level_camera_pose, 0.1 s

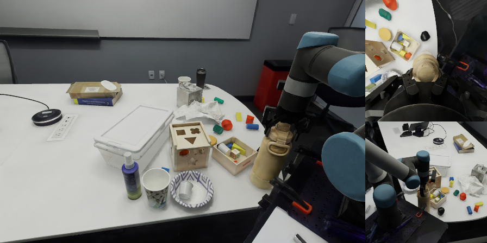R 329 367 482, 0 100 -1, 94 0 -34, 69. Camera 590, 2 56 83, 100 -4 0
R582592371500600499594500466069

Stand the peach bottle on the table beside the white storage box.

R582590371500600500594500466029
